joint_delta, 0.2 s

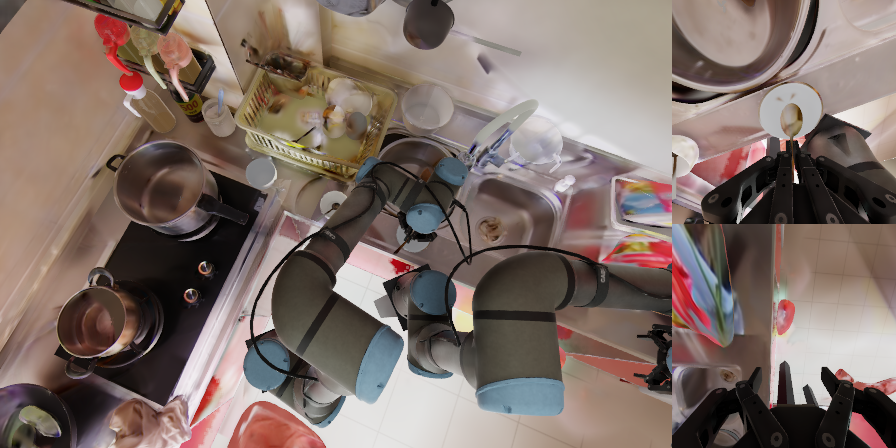R joints -205 -93 -100 -80 90 15, -331 -618 224, 0 4 -100, -76 65 3, 88. L joints -145 -112 -96 -83 88 11, 168 -266 84, -23 26 -94, -90 -43 10, 6. Camera 27 32 1171, 24 -10 -97, -38 -92 0

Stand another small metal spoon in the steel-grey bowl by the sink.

L493495499504502486494
